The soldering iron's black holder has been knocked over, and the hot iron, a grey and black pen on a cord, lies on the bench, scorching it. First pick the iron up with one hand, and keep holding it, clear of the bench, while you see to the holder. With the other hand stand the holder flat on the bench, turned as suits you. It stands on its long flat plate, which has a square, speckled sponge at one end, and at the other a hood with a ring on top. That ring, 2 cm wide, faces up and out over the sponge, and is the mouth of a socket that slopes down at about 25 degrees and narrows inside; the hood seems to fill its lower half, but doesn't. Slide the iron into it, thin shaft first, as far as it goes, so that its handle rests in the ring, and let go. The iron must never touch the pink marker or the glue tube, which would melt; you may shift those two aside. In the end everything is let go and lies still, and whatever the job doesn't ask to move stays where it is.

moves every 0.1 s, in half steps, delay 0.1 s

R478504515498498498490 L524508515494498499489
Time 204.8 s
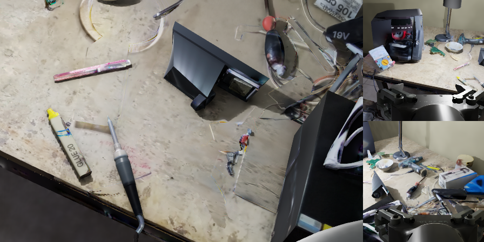C556 R643654382455559567584501555103e670616242 L458651323507555583600501491104e497621183

R455510530499494494491 L548516531486496500490
R440510536499492492493 L569512542486500500492e359446481
R440510536497492494489e531478551 L569510542488500500488e264392482
R439510536497492494490e535470555 L573530530480500501490e228376527
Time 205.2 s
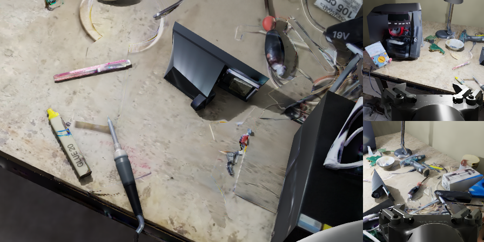C556 R635656387456562565582499557093e672616248 L465653330504560580600500495093e484618185

R445512535497492492493 L582534532476500499493e254414587
R441514532497492494488 L582536532476500501488e292454633
R444510537497492494490 L578532533477500503489e341490658
R444512537497492492492e521474569 L572524536482500501492e393520661
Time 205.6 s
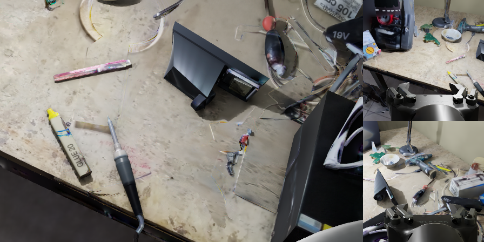C556 R624658394456566561579496562080e676613260 L478659337502570571600499498080e445606198

R446510539499492492488e522468572 L565514541486500502488
R447512535499492492490 L561516543486498502490
R445514535497494494493 L563514543486498500492e490554646
R444512537497494494489e494494572 L558514544486498500488e507552638
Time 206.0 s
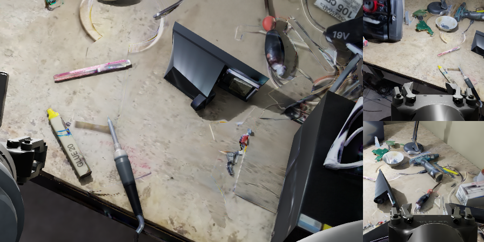C556 R613661401456569558575493566067e678610274 L491663343501579561600499500067e433614229

R442510538499492494490e500482577 L558516544486498500489
R448512537497492492493 L558518544486496500493
R446518527497492492488 L559520542486496500488e547544613
R447522521497492490489 L559520542486496502489e511490639
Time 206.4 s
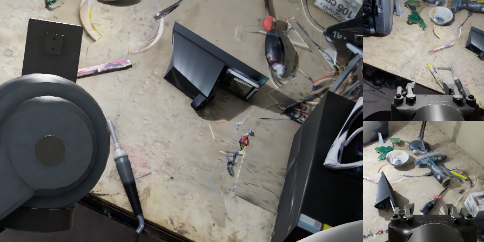C556 R601664408457572554571491570056e677608288 L504667351500585552600499502055e437624255

R445526515495490489492e496462570 L555522540484496502492
R459524506496488485500 L547528537485496504487
R470522500496486483500 L546536533485496504489
R472522496496486483500 L549540525484496502492
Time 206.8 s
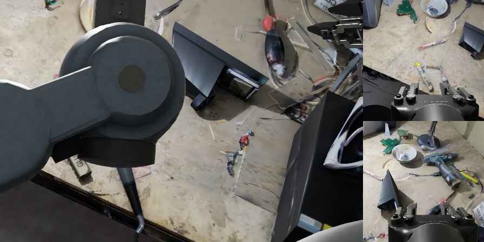C556 R591669410459577548565487575047e676601301 L516672357499591542600499505041e439618282

R475524490494486483500 L542546518497488504500e535486569
R476528485494484483500 L537556507511482506500e539512538
R478526485494484483500 L544564492512484504500
R476530481494486483500e482452554 L538564485512484502500
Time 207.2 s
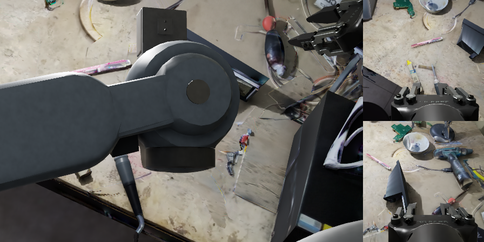C556 R586674407464584541555484582047e674592312 L525681361493590543599501515036e447617295

R477528479496486483500 L529568478512484504500
R479528479496486485500 L526568473510486503500e537522511
R484518488497490490500 L517544482506490503500
R489514490497492492500e484472530 L510534489506492503500
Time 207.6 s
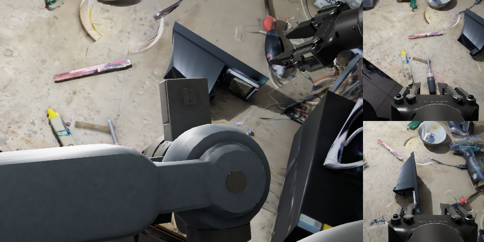C556 R581680403469588535545481588047e670584321 L531694357487586549597500525036e455623296

R491514491497492492500 L511528495508492503500
R489514490499494492500 L512534486504494503500
R491512491499494494500 L507524495504496503500e517496521
R493510491499494494500 L505520495504494501500
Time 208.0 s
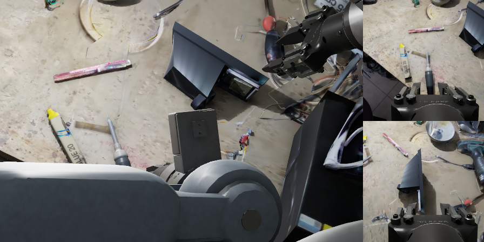C556 R579683401472590532539480590047e667580326 L534699356483584552595500530036e459623300

R495506495e485474522 L507518495
R497506495499498496500e485472520 L505514497502498502500
R498506498 L503514494502496502500e515486526
R496506497499496496500 L505512497
